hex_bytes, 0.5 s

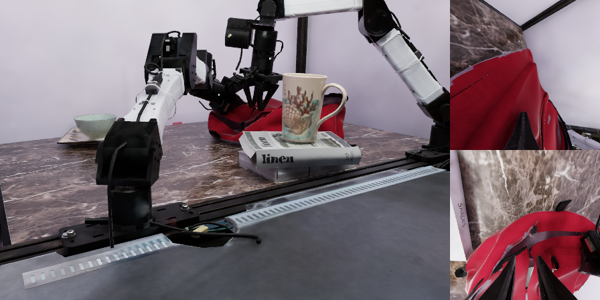R 84 152 1067, -10 99 13, -63 -17 76, 33. L 53 169 1237, 72 34 60, 48 -87 -9, 0. Camera 269, 0 25 97, 100 1 0

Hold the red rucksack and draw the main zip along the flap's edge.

88B8368F98047F07FBA2C8018037FF800800800FFF
